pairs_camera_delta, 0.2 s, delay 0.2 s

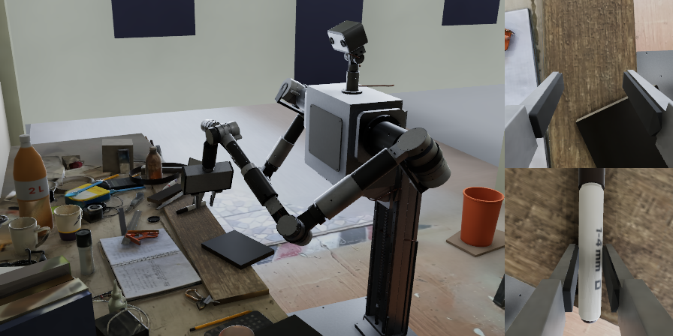R -210 135 2014, -25 97 7, -72 -24 65, 15. L -157 116 1741, -14 71 69, 94 -11 31, 43. Base. Camera 849, 0 -94 -34

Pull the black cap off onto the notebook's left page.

R: position x=+1 y=-32 z=-17 rotation rx=+0.4 ry=-0.5 rz=-0.5 grip=-15 | L: rotation rx=-0.1 ry=+0.1 rz=+0.0 grip=+1 | base forward=+0 left=+0 turn_left=+0.0
